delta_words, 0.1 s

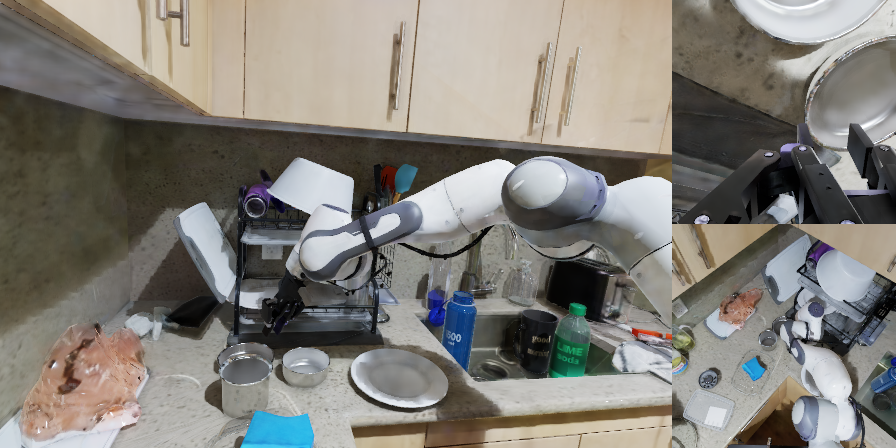R -131 416 809, -40 92 5, -62 -22 -75, 32. Camera 494, 1 17 98, 100 -6 0

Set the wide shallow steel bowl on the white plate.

R right 2 near 1 tipaway 0 open 1
